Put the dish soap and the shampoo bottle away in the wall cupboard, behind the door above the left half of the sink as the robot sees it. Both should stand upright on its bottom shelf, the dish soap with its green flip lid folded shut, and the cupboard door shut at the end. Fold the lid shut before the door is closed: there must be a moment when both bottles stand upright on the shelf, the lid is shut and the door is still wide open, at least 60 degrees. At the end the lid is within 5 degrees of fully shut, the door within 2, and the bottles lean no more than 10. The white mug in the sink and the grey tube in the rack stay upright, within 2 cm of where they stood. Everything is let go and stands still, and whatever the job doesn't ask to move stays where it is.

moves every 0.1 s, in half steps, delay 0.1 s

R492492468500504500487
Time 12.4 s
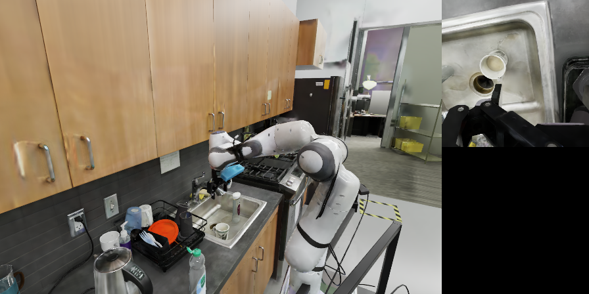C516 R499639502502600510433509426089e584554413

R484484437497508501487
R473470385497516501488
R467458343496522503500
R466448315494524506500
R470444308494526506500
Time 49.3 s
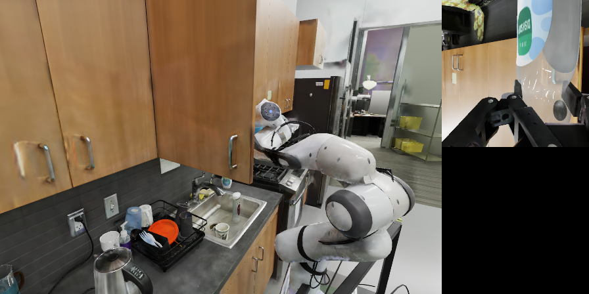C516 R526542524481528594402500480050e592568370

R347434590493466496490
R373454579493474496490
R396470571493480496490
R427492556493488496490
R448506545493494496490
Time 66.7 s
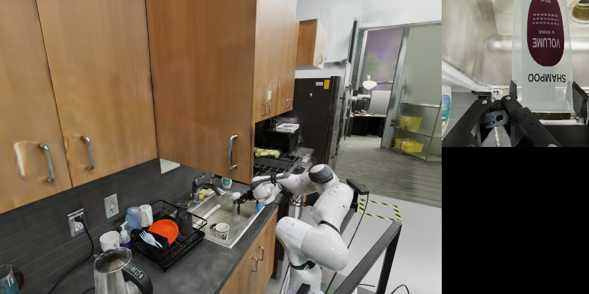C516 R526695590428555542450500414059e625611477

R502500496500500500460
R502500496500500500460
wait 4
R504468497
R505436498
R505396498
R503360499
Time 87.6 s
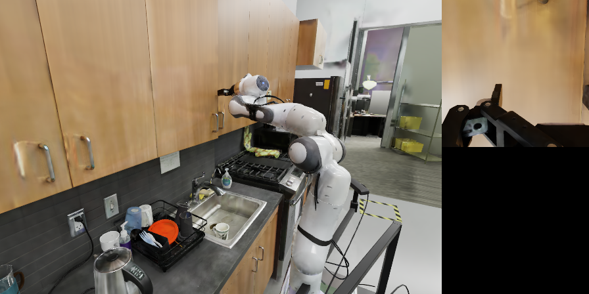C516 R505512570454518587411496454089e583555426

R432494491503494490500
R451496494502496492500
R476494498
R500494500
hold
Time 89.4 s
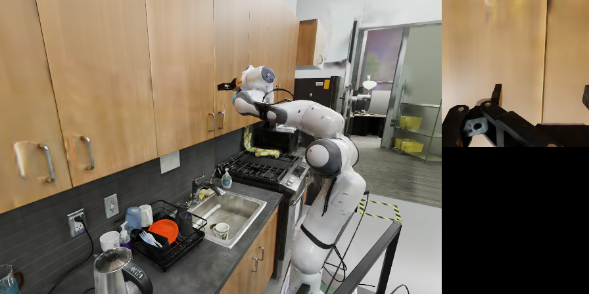C516 R506505553451519585413500450089e594555417

R515516476
R517510477
R517508477
R512508482
R507508490
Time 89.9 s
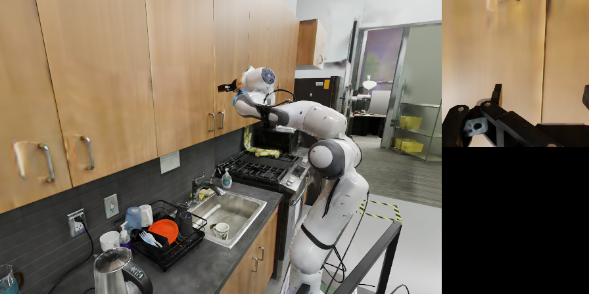C516 R507506550452519586413500452089e596555415

R502506496
R498502504
R497498505
R497496505
R497496505
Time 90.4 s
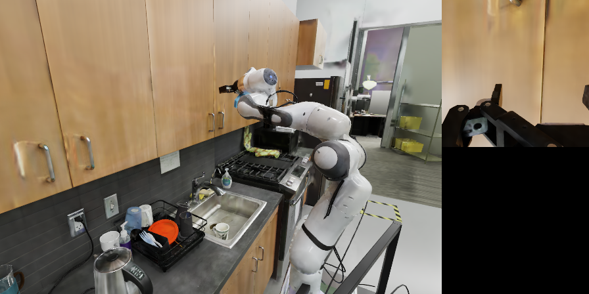C516 R508507549452519586413500451089e598555414

R497496505
R497496505
R497498505
R497498505
R497498505
R497498505
R497498505
R497498505
R500496504
R500496504
R503494504
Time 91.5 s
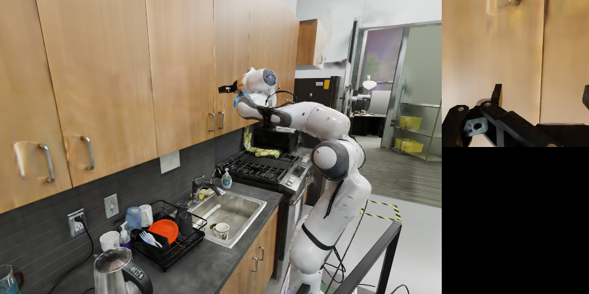C516 R507508549452519586413501451089e597555414

R501496503
R501496503
hold
hold
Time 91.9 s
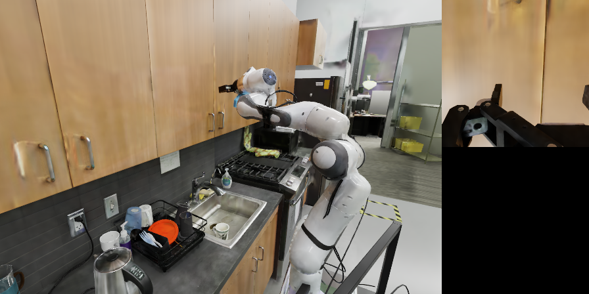C516 R507507550452519586413501451089e597555415

done
